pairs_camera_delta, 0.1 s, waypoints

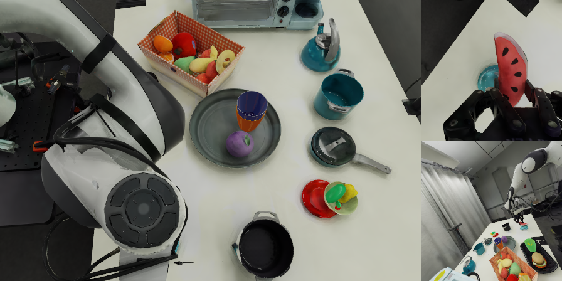R -121 172 578, -17 31 93, 72 -61 34, 45. Camera 692, 0 -45 -89

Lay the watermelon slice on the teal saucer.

position x=+11 y=+37 z=+5 rotation rx=+3.6 ry=-2.3 rz=-0.6 grip=-39
